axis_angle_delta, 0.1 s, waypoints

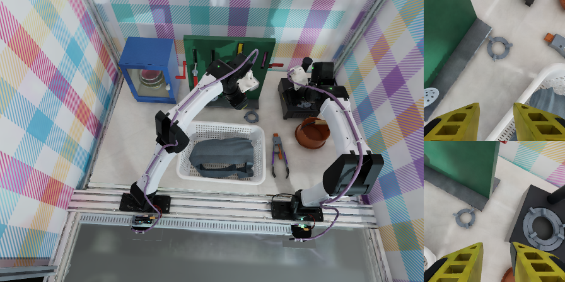R 410 -251 241, 63 25 -73, 48 -87 12, 28. L 388 -52 204, 26 -32 -91, -81 -59 -2, 33. Camera -182 30 944, 46 2 -89, 5 -100 0

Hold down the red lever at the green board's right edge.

right position: 2.1 -1.9 7.0; rotation: 0.30 -0.77 -0.57 24.1; gripper: 2.8
left position: 2.2 -4.9 -3.0; rotation: -0.38 -0.31 -0.87 15.1; gripper: 3.4
